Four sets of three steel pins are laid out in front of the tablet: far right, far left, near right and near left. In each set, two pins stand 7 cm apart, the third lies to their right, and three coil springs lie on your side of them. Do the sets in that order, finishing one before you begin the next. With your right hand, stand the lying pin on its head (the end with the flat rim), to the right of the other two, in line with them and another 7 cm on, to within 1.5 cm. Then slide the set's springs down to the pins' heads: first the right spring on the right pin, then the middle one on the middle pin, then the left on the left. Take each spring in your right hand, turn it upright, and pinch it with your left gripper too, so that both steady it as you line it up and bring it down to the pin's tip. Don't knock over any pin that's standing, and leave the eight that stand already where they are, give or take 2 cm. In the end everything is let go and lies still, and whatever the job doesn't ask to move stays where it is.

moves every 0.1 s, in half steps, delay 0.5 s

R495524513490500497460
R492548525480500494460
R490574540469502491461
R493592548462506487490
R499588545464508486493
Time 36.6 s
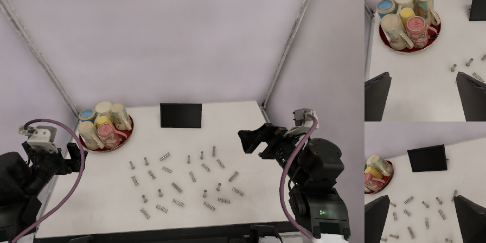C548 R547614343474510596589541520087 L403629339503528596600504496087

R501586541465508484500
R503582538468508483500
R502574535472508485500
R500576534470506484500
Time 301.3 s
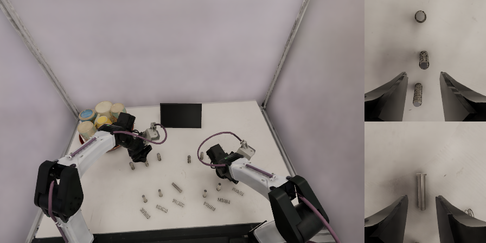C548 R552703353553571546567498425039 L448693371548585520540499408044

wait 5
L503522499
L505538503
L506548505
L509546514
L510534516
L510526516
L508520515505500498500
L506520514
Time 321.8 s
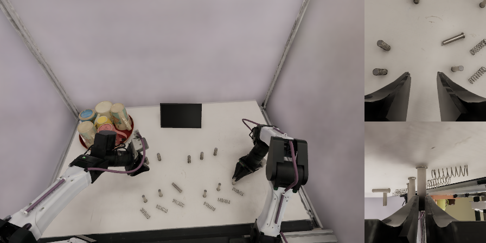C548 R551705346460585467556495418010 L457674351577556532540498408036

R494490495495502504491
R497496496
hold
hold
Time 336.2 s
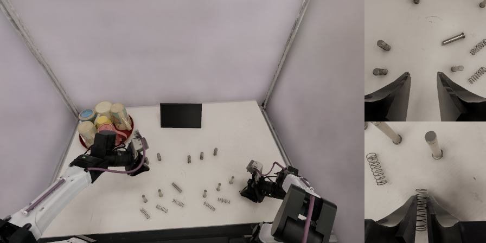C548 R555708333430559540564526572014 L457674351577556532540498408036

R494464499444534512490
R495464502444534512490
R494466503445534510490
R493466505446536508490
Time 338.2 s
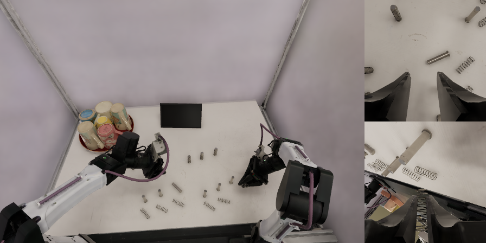C548 R553696337442581504571553455014 L476675348576558528536498407036

R494476512466528491490 L589478515504490493500
R494478512468528492490 L586480513504490493500
R494480512466528491490 L590480513504492493500
R492480511464530490490 L591482511503492495500
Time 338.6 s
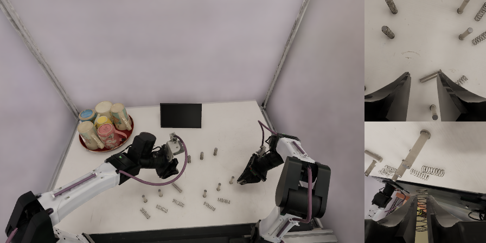C548 R552695340444583498566543439014 L488675347576559528536498407036

R491480513467528490490 L586480513504492493500
R491484513467528490490 L589484510503492495500
R494484512468530488490 L588490505502492496500
R494486512468528488490 L584490508500492496500
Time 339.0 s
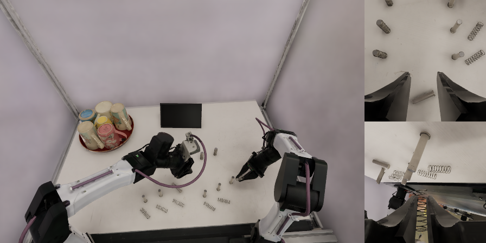C548 R552694342447585493560531426014 L502675347576559529537499407036

R494490511472526490490 L586496504500492496500
R495494509474522489490 L582500502499492497500
R497498505478518491490 L577500504498492499500
R498492504483514493490 L576502501498492499500
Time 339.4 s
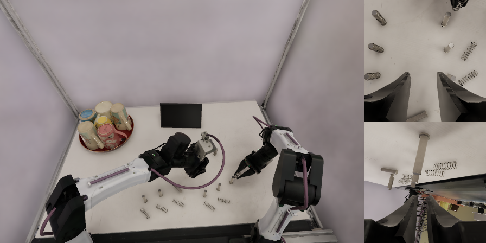C548 R550694345451586487552517416014 L515674348576558530537500407036

R500488500490510497490 L566504503498494499500
R500484500494506499490 L557506503498494499500
R501482498 L546506502497494501500
R499482497 L533504501497494501500
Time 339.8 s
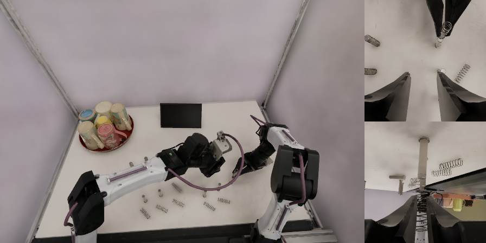C548 R550695347454587481543504410014 L529674348577556531537500407036

R501482498 L527504500498494499500
R501484498 L522506500498494499500
R499488497 L521508502
R499494497 L522508500
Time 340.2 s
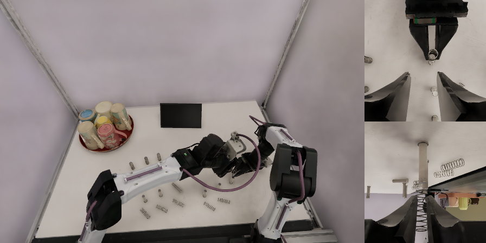C548 R549696347455587480539499408014 L539675348577556531537501407036

R499496497 L521506502
L521504499
L520502501
L513500500
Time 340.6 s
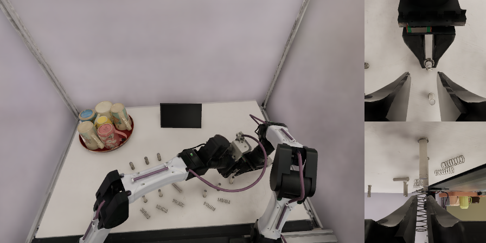C548 R549695347455587479539498408014 L544676349576557532538501408036

L510498498
L507496499
L507494499
L507496499
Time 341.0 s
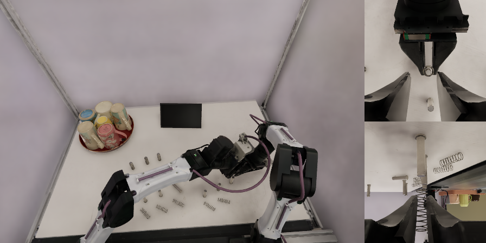C548 R549694347454586478539497408014 L547678349576557532539501408036

L507496499
L505498498
L504498500
hold
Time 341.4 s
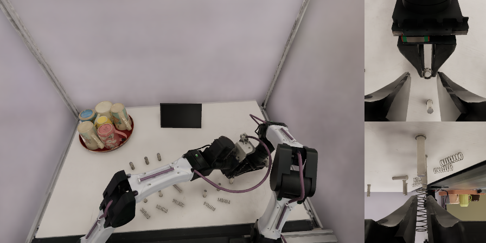C548 R549694347454586478539497408014 L547679349576557532539501408036

hold
hold
R498502499 L500510500
R498504499 L499522497
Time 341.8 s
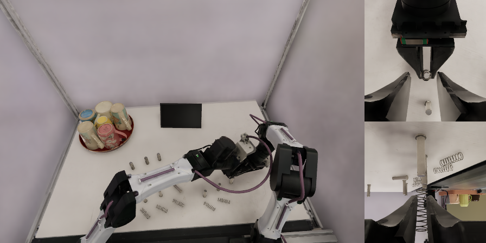C548 R549694347454586478539497408014 L548678349576557533540500408036

R498504499 L499522497
R498504499 L499530497
R498504499 L497530496
R498504499 L497528496
R499504497 L497526496
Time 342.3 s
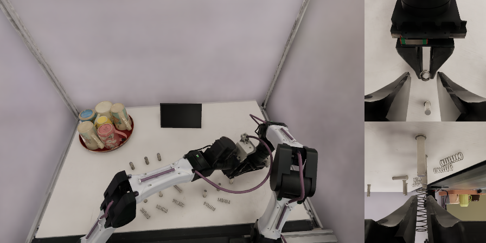C548 R549694347454586478539497408014 L548678349575557533540500408036

R497502496 L497522496499502502494
R498502495 L497516496499502502494
R498500495 L497516496499500502495
L497516496
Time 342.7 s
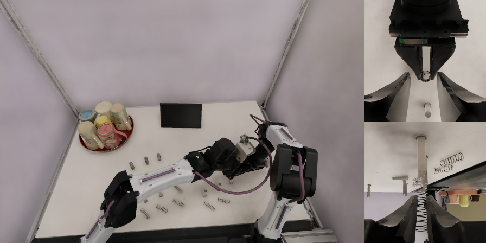C548 R549694347454586478539497408014 L548680349576556533540500409036

L497516496
L497516496
L497514496499502502495
L498508499500502500495
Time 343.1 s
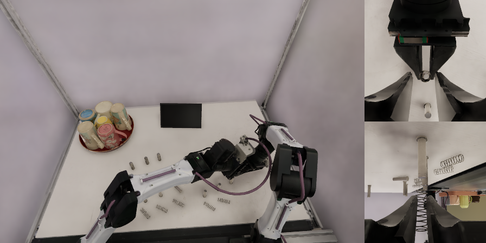C548 R549695347455586479539498408014 L548681349576556533540500409031

L500500500500500500491
L500498500500500500495
L500494500500500500488
L500496500500500500491
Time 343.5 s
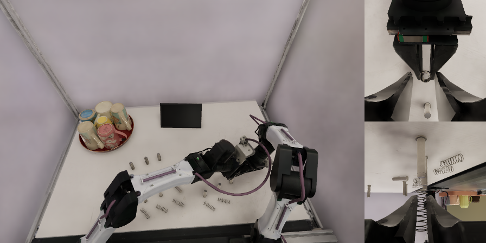C548 R549694347455586479539498408014 L548683348575557533540500409030

L500496500500500500493
L499496502
L499496502
L499496502
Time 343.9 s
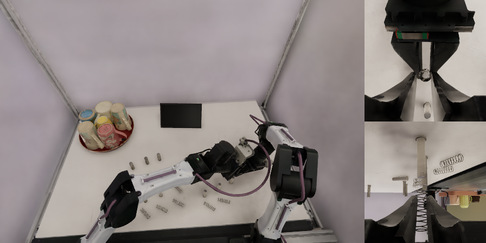C548 R549694347455586479539497408014 L548684348575557533540500409021

R500506500 L499502502
R500512500 L499506502
R500512500 L499508502
R500516500 L499512502501500498500
R500518500503500499490 L501514503
R500516500 L501512503
R500510500 L501506503
R500504504 L503500504
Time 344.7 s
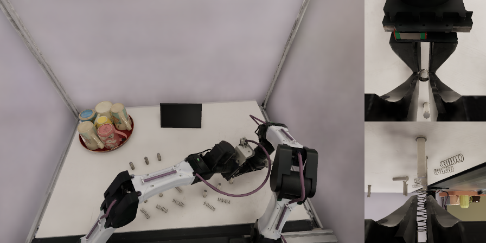C548 R549695347454586479538498408014 L548684348575557533540500408015

R502504505 L503498504
R502502505 L503498504
R500502504 L504498502
L502496501
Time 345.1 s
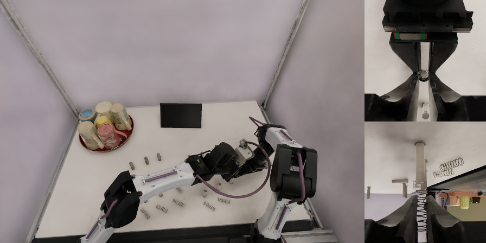C548 R549697346454586479538498408014 L548686347575558532540499408015

L502496501
L502496501
L500496500
L500496500
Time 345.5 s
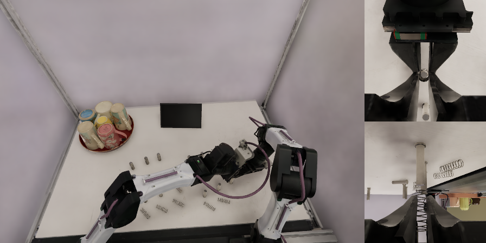C548 R549697346455587479538498408014 L548686348575557533540500408015

L500496500
L501496498
L501496498
L501496498
L501496498
L501496498
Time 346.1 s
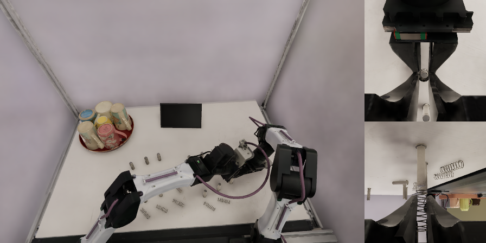C548 R549697347455587480538498408014 L548686348575557533540500408015

L501496498
L501496498
L501496498
L501496498
L501496498
L501496498
L500496500
hold
R497502501 L500498500
L500500500
R497504501 L500502500
R497508501 L500504500
R497510501 L500506500
R498512499 L500508500
R498512499 L501510498
R500514500 L501512498
R501512498 L498512499
R502510496 L496512500499500502500
R501508494 L496510498
R501508494 L496510498
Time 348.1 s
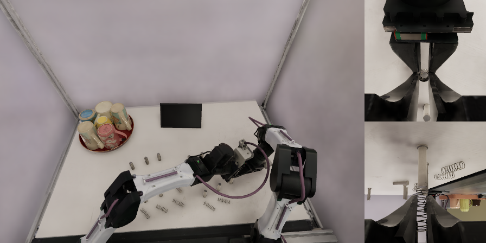C548 R549698347455587480539499408014 L548687348575557533540500409015

R501508494 L497510496
R501508494 L496510498
R501508494 L496510498
R501508494 L496510498
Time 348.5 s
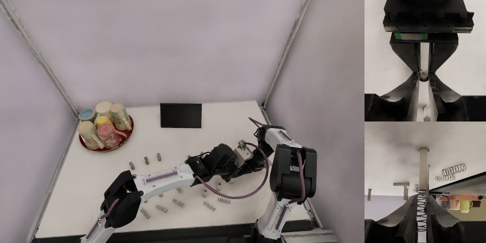C548 R549698347455587481539500408014 L548687348575556533541500409015

R501506494 L496508498
R500506496 L496508498
R500506496 L496508500
R502506496 L496508498
R500490496 L498490499
R500474496494498499490 L499474497
R500468496494498499490 L499466497
R502460496 L500458500
R502462496 L500462500
R502468496 L499468502
R501476498 L500474500
R503478499 L499476502
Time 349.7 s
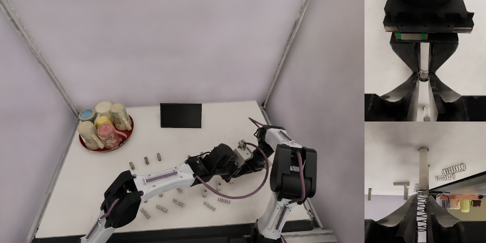C548 R549698347455587481538499408014 L548687348575557533540500408015

R503480499 L499478502
R503480499 L499478502
R503480499 L499478502
R503482499 L500480500
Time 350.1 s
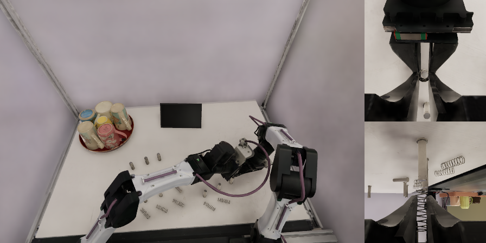C548 R549695347454587479538498408014 L548685348575558533540499408015

R502488496 L500488500
R502494496 L500494500
R502498496
R502500496
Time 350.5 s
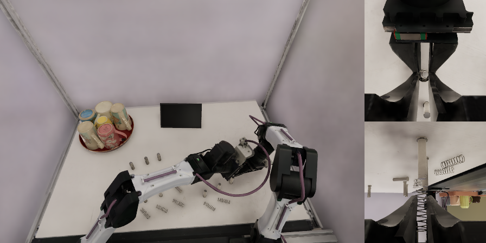C548 R549695347454586479538498408014 L548684348575558533540499409015

R502500496
R504500497
hold
hold
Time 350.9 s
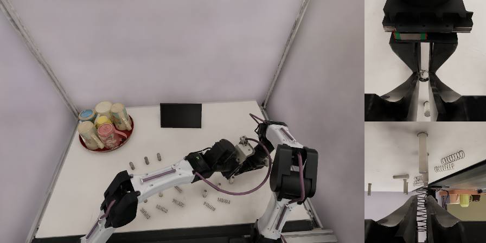C548 R549693347454586479538497408014 L548682348575558533540499409015

hold
hold
hold
hold
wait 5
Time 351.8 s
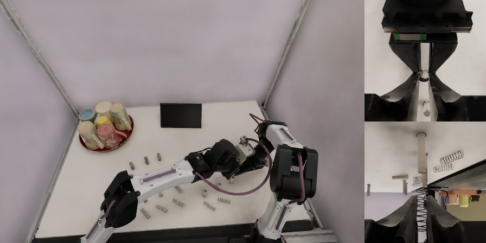C548 R549693347455587478539497408014 L548682348575558533540499408015

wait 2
R500508500 L499506502
R500514500502500501490 L499512502
R500516500 L499514502
R500522500 L499520502
R498528499503500499490 L499526502
R497526501 L499524502
R499524502 L501522503
R500520504 L501518503
R502518505 L502516501
R500516504 L502516501
R500514504 L501514503
R500514504 L501514503
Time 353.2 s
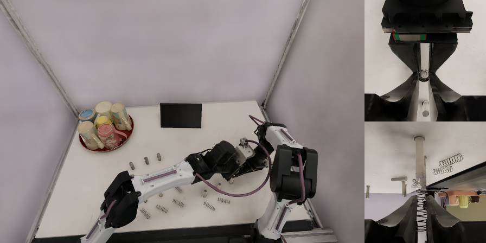C548 R549695346455587478539497408014 L548684347575558532540499408015

R500514504 L501512503
R500514504 L501512503
R500510504 L501510503
R500506504 L501506503
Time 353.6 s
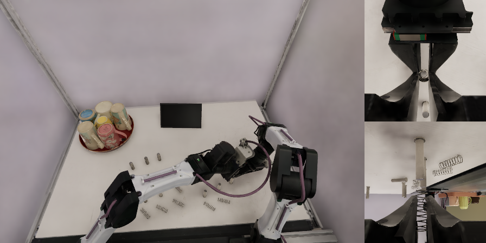C548 R549695346455587479539497408014 L548684347575558532540499408015

R500504504
hold
hold
hold
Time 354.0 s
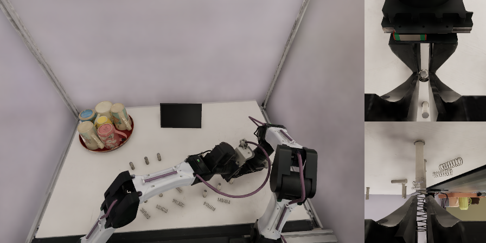C548 R549696346455587479539497408014 L548685347575558532540499408015

hold
R498502504
R499504502 L499504502
R499508502 L499506502
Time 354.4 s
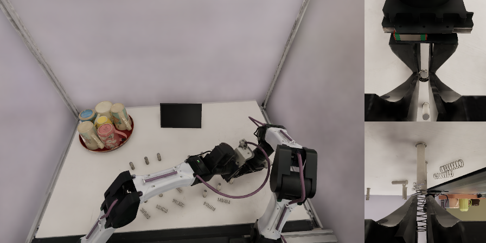C548 R549697346456587480539498408014 L548686348575558533540500408015

R499510502 L499510502
R499512502 L499512502
R498514499 L498514499
R498516499 L498514499
R497514496 L496514498
R497512496 L496512498
R497510496 L496510498
R497508496 L496508498
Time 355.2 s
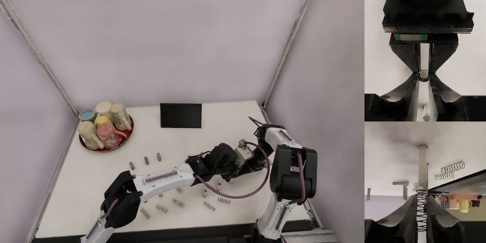C548 R549697347456588481539499408014 L548686348575557533541500409015

R498506495 L496508498
R497506496 L496508498
R497506496 L496508498
R497506496 L496508498
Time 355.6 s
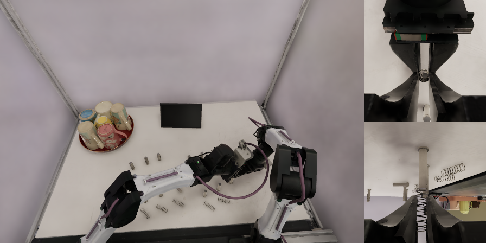C548 R549698347456588481539500408014 L548687348575557533541500409015

R498506495 L496506498
R498506495 L497506496
R498506495 L497506496
R498506495 L497506496
R500506496 L497506496
R498506495 L496506498
R500506496 L496506498
R500506496 L497506496
R500506496 L497506496
R500506496 L498506499
R500506496 L498506499
R500506496 L498506499
R500506496 L499506497
R500506496 L498506499
R500506496 L498506499
R500506496 L498504499
R500506496 L499506497
R500506496 L498504499
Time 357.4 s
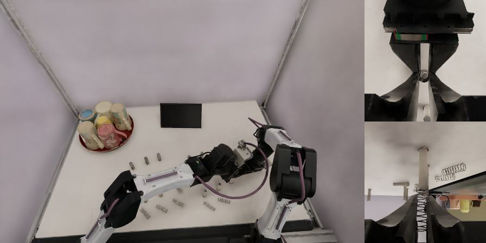C548 R549698347455587481538499408014 L548688348575557533540500409015

R500506496 L498504499
R500490496 L499488497
R500474496496498500490 L499472497
R502466496 L499464497498500504500
R502460496 L500458500
R504460500 L502458501
R504466502 L504464502
R505474503 L505470503
R505476503 L505474503
R506478505 L506474505
R506478505 L506474505
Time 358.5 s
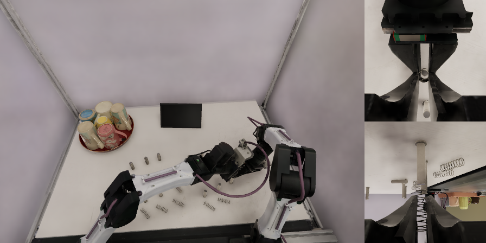C548 R548697346455586478539497408014 L547686348574559532540499408015

R506478505 L506474505
R506482505 L506478505
R505488503 L507486504
R505494503 L505490503
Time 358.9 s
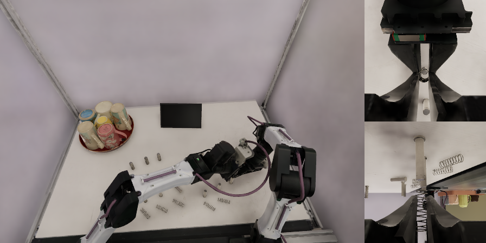C548 R548696346455586477539496408014 L547685347574560531540499408015

R505496503 L505492503
R505496503 L505494503
R505498503 L505494503
R504498502 L505496503
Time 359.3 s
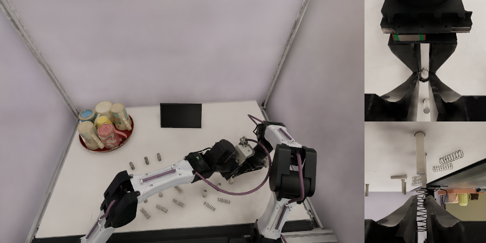C548 R548694346454586476539496408014 L547683348574559532540499408015

L504498502
L503498504
hold
hold
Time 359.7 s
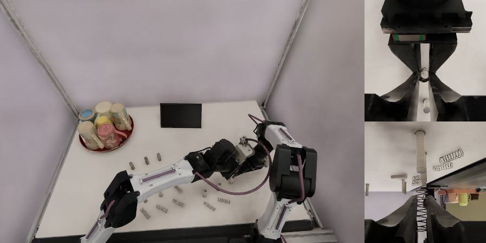C548 R548693346455586477539496408014 L547682348574559532540499408015

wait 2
R500508500 L502508501
R500516500 L502512501
R500518500503500499490 L502516501
R500524500 L502522501
R499528497 L502526501
R499526497 L500524500
R498524495 L500522500
R498522495 L501520498
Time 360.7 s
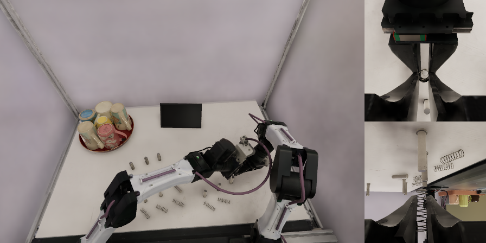C548 R548693347455587479539498408014 L547682348574559532540499408015

R499520493 L501518498
R497518492 L501516498
R497516492 L499516497
R497516492 L499514497
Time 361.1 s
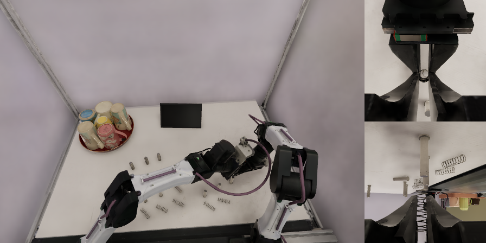C548 R548694347455587480539499408014 L547683348574558533540500408015

R497516492 L499514497
R497512492 L499510497
R497508492 L499506497
R497506494
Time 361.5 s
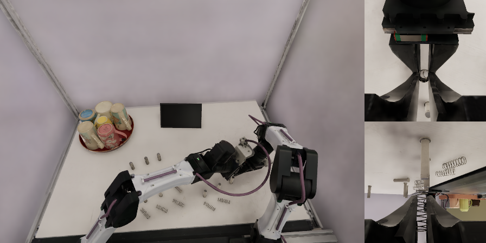C548 R548695348455588481539500408014 L548684349574558533540500409015

R497504494
R498502495
R498502495
R498502495
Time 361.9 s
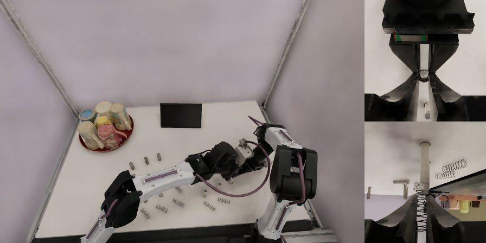C548 R549696347456588482539501408014 L548686348574558533540500409015

R498502495
R498500495
hold
hold
hold
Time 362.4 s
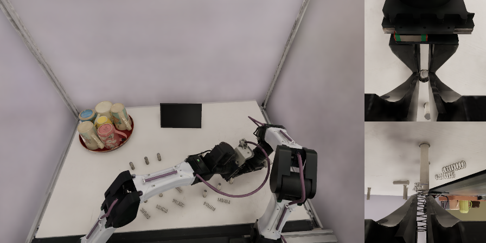C548 R549697347456588481539500408014 L548686348574558533540500408015

R500500496 L501498498
R501502494 L502500496
R501502494 L501502498
R500504496
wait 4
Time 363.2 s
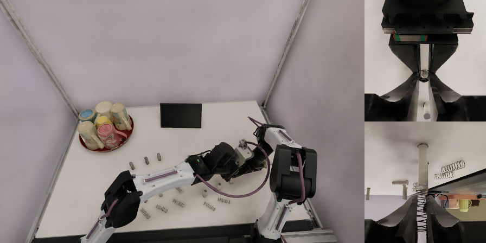C548 R548697347456587480539499408014 L548686348574558532540500408015

R502502501 L503500504
R504502502 L504500505
R503504504 L504502505
R503508504 L504506505
R503510504 L504508505
R503512504 L504510505
R503510506 L501512503
R502508510 L497512501499500502500
R502508510 L497512501
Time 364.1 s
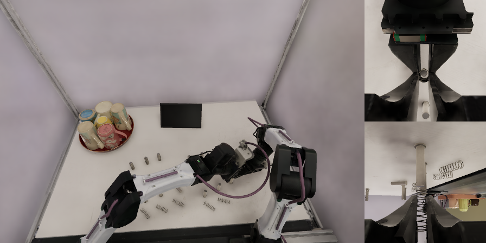C548 R549698346456587479539498408014 L548687347574559532540499408015

R500508509 L496512500
R500508509 L496512500
R500508509 L496512500
R500508509 L496512500
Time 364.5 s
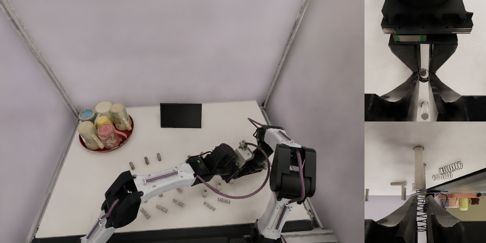C548 R549698346455587478539497408014 L548688347575559532540499408015

R500506509 L496512500
R500506509 L496512500
R500506509 L496512500
R500506509 L496512500
R503506508 L496512500
R503506508 L496510500
R503506508 L496510500
R500506509 L496510500
R500506509 L496510500
R500506509505498498490 L496510500
R503506508505498498490 L496510498
R503506508505498498490 L496510498
R503506508 L496510498
R503506508 L496510500
R503506508 L496508498
R503506508505498498490 L496510498
R503506508 L496510498
R503506508 L496508498
R502504505 L496508498
R502504505 L496508500
R503488504501500498490 L499490502
R502472501498500499490 L501470503500500500500
R502464501 L501462503
R503458504 L501456503
R501458503 L500454500
R500458500 L502454501
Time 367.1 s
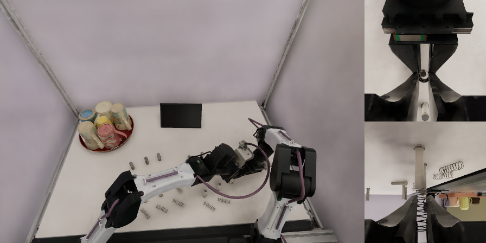C548 R549698346455586479539497408014 L548688347575559532540499408015

R501462498 L501458498
R501464498 L503460499
R501466498 L503462499
R501466498 L503462499
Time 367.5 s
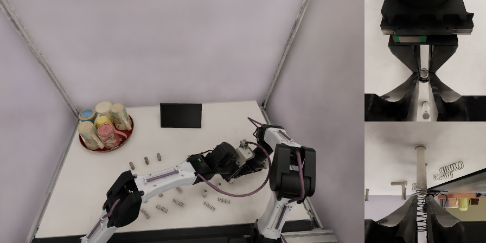C548 R549698346456587478540497408014 L548687348573560531540499408015

R500468500 L503464499
R501470498 L503466499
R499476497 L501470498
R497482496 L500476496
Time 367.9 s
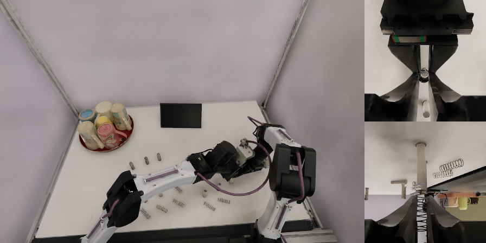C548 R548697346456587478540497408014 L548686348573561531540499408015

R497484494 L498478495
R496486495 L498482495
R496488495 L498482495
R496488495 L497484496
